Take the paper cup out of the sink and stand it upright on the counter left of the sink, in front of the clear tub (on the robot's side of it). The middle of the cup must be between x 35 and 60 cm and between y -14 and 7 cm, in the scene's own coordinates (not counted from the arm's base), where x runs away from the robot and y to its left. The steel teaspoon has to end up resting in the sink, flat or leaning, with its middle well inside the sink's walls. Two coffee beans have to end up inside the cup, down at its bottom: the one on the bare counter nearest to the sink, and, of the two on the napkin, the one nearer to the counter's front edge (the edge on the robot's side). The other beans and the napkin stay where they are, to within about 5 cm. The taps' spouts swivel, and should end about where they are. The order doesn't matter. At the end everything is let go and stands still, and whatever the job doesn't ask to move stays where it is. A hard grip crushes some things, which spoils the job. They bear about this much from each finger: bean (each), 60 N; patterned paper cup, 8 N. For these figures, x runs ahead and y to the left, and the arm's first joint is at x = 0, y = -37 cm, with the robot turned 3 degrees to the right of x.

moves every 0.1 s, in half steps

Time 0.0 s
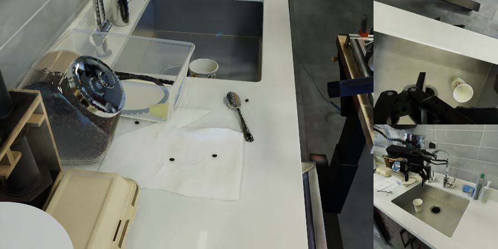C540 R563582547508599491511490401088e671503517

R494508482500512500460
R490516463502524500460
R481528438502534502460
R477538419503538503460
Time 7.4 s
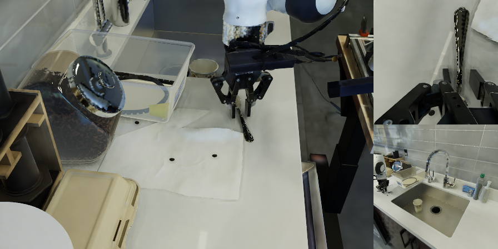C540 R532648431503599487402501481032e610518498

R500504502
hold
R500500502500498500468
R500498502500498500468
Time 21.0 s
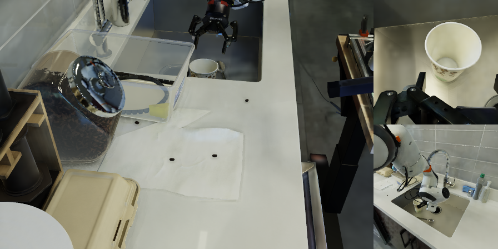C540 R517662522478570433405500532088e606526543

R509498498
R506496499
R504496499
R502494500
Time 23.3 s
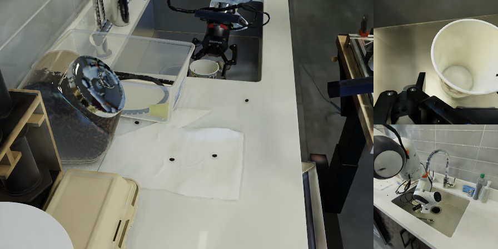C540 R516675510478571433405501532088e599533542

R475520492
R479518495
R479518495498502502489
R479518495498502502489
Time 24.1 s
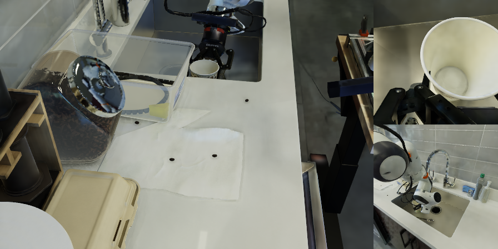C540 R514677509477571433405500532076e596536543

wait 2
R503496503
R503496503
R501488494
R499480485
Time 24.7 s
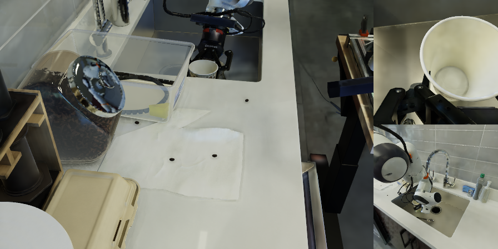C540 R513678509477571433405500532076e596537543

R499468485
R499458485
R502444492
R507436495
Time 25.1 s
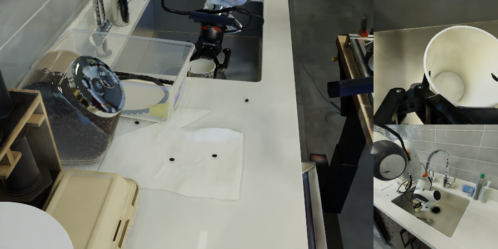C540 R511674507476571433405498531076e597535541

R513446495
R520460494497502493500
R525474491497500493500
R526482492497500493500
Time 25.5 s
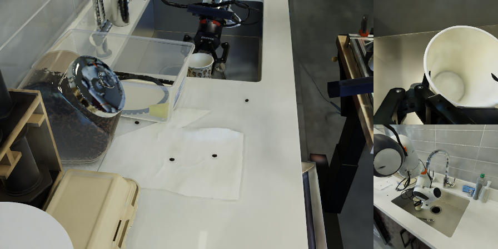C540 R510670508476571434405497532076e598532540

R526484492497500493500
R524484493497500493500
R520484494
R515486499
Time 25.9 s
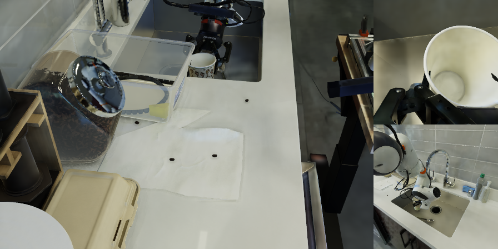C540 R512669506477571433405500533076e599531539

R510492502
R505498503
R503502505
R499504504
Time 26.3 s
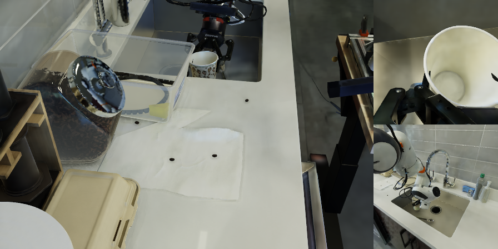C540 R513668507478571433405501532076e600530539

R498504502
R498504502
R496504499
R496504499
R496504499
R496504499
R496504499
R502470492500492502500
R507436487500484502500
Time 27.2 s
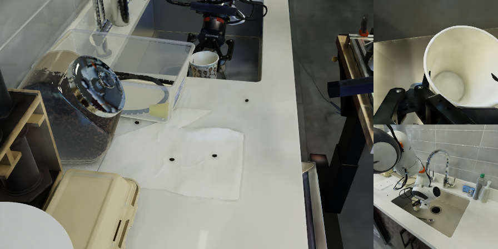C540 R514667506479571432405501530076e601529538

R522400466500470502500
R536372449500460500500
R550364431502454500500
R561366417504452501500
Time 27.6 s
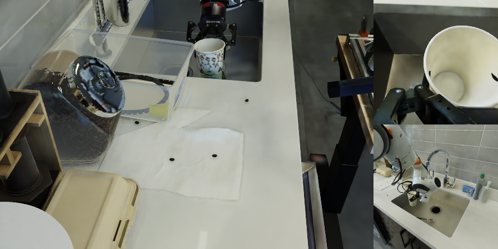C540 R518651498494569428400501509076e606522534

R570376407506450501500
R577382400505450503500
R576390396505452503500
R574394396503452503500
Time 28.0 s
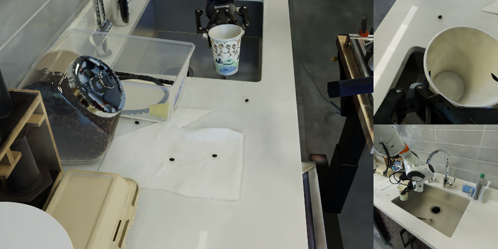C540 R528634483514569429402501482076e614515526

R564414404503458503500
R553430411503464503500
R541444419503468505500
R526460440501476504500
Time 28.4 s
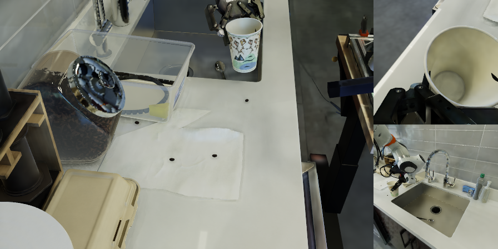C540 R537624469528570434407502463076e619511520

R520466437501478504500
R516470428499476504500
R517470416499472504500
R510474426499478504500
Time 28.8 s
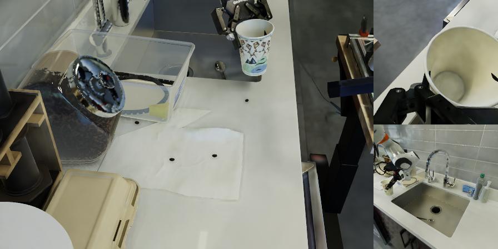C540 R542620460536570439413502451076e620511517

R508482420499478504500
R507490415497476503500
R509494406498472502500
R501496420496478501500
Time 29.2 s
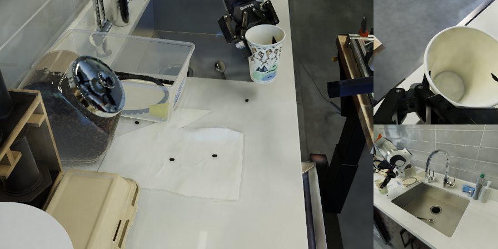C540 R546619449542571444419502441076e618511514

R498504416496476501500
R497512413496472501500
R498516407496470501500
R495514419494476501500
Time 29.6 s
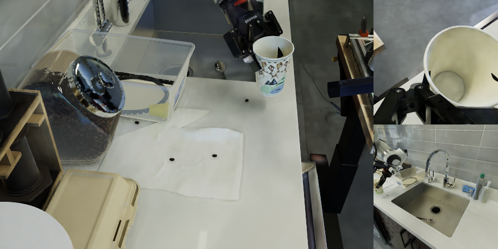C540 R549621439549572451429502430076e613514512

R490524432494478499500
R487530450494480499500
R484532460494482499500
R482532469494488501500
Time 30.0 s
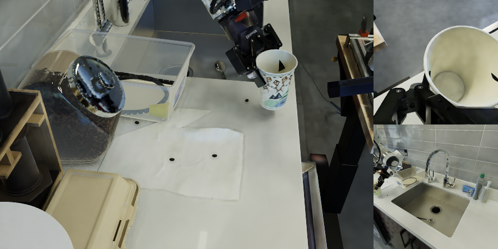C540 R550626433555572457436503423076e607519511

R483528476494494501500
R482524482493496503500
R481514484493498503500
R481514484493498505500
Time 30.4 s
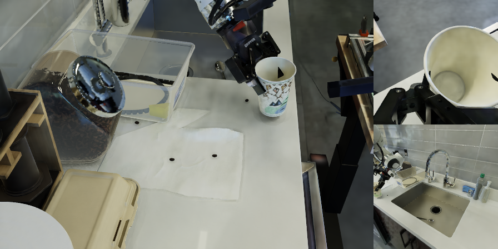C540 R550630433557570457437504423076e603521511

R481514484493498505500
R481518485494498507500
R479522485494498507500
R479518483494500507500
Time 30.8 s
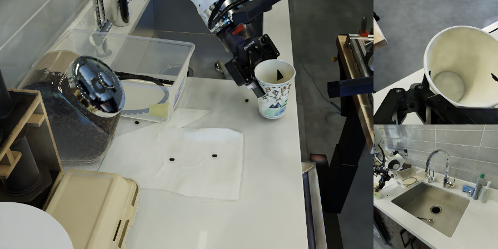C540 R550632433557570457437504422076e602522511

R479514483494500507500
R481510484494498507500
R481506484494498507512
R482504482494498507512
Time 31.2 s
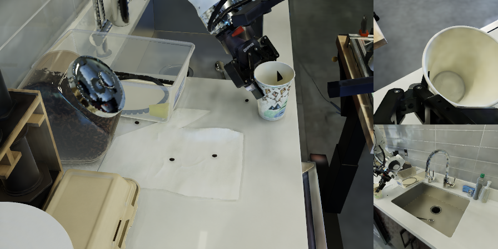C540 R549633433557570457437504422083e602523511

R482504482494498507509
R483504484495500505500
R489504487
R493502492
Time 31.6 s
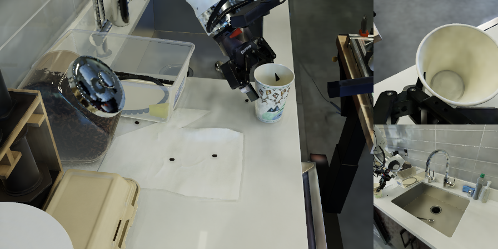C540 R547633431555571457438501422088e601523510

R497500495
hold
R500496498
R502496498
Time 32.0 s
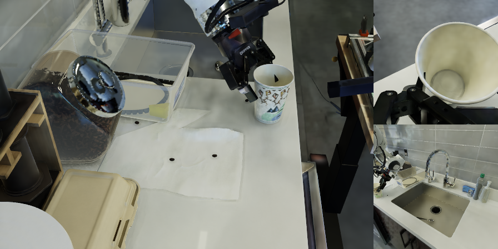C540 R547634431555571456437500422088e600524510

R502496498
R502496500
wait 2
R503498503
R503498503
R503498503
R503498503
R503498503
R503498503
R503498503
R503498503
R503498503
R483492523
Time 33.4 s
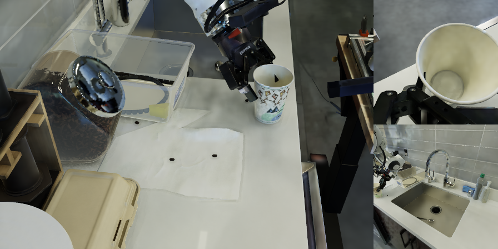C540 R547633431555571455437500422088e600524510

R461488545
R459486548
R446484560508498510500
R441484565516496520500
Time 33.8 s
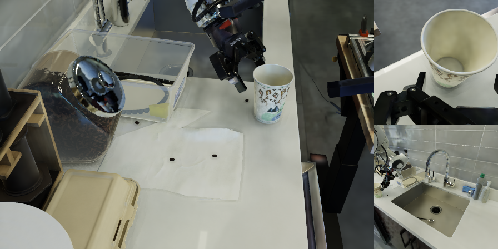C540 R540632438552572455436499423088e601523512

R451486555520494521500
R460484552525496528500
R464488549529498533500
R477496540527498526500
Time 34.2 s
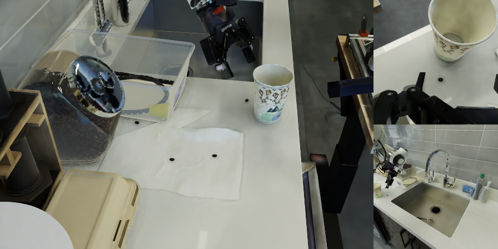C540 R533628445543582463437498422088e605520511

R494506536530500529500
R502514535535500534500
R508526526532502532460
R515528518525502524460
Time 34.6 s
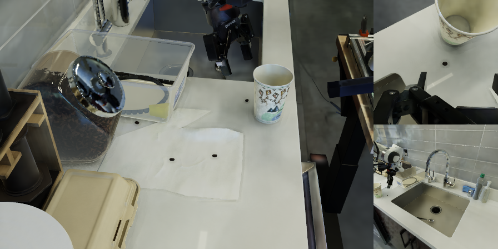C540 R532629448531591474438498422080e611515509

R516528512519502516460
R510530510514502511470
R506530510512502511480
R505530507512500511489
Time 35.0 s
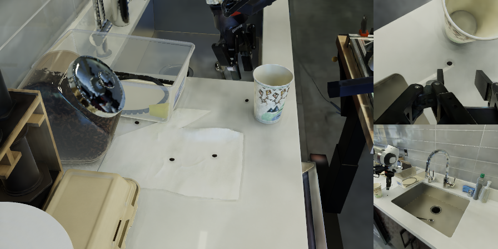C540 R534632449525594478438498422046e614514508

R505528503512500511500
R504520501510500508500
R502514502509500506500
R499508504507502504500
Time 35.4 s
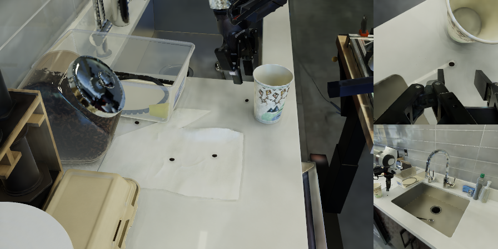C540 R535635449523595480438499422045e615513507

R499506504507502504500
R497506503507502504500
R500506502507500504500
R500504500
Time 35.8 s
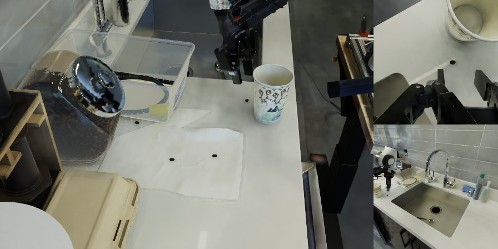C540 R535635449522596482437500422045e615513507

hold
hold
hold
hold
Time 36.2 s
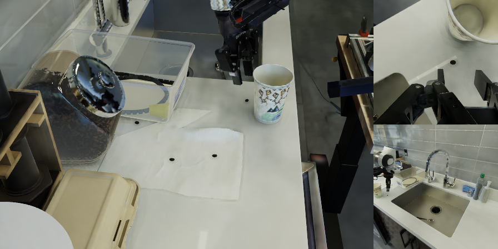C540 R535635449522596483437500422045e615513506

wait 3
R503512497
R508524493
R512538490
R515548487
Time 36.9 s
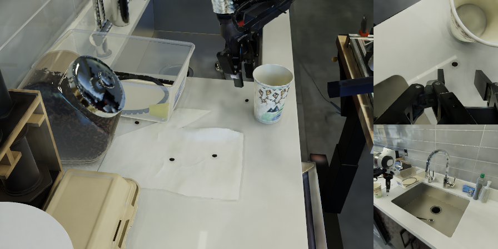C540 R536638449521596483437500422045e615513506

R514552485
R510552484
R505548485
R503542486
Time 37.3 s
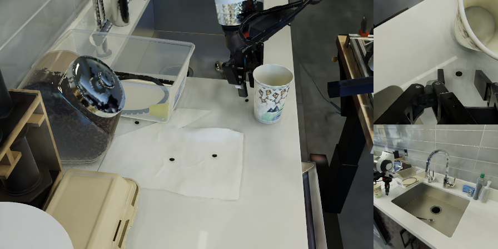C540 R539644447521596484438500422045e613514506

R501534488
R501530488
R498524489
R498522491
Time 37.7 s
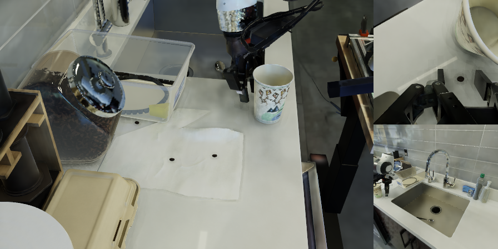C540 R540647447521596483438500422045e612515505

R496518491
R495514493
R495512493498500498460
R495512493498500498460
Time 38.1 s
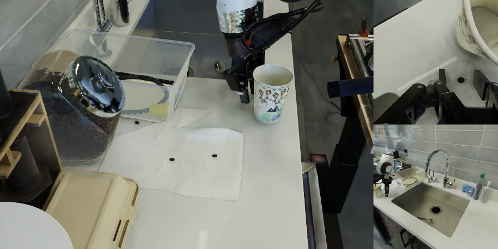C540 R540647447521596483438500422037e612515505

R495512493498500498460
R493510492498500500468
R493506492498500500478
R493502494498500500487
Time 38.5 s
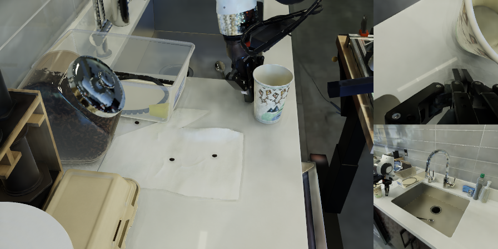C540 R540648446521596483437500422008e611516505

R495502495498500500493
R495502495498500500493
R498502498500500500493
hold
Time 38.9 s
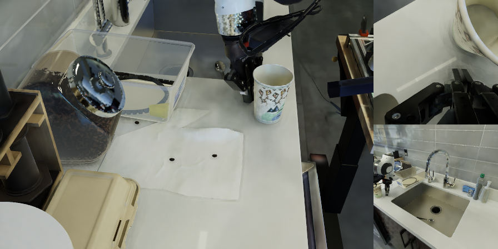C540 R539648446521596483437500422008e611516505

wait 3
R500490500
R500480502
R492454507
R485430513
R489432514
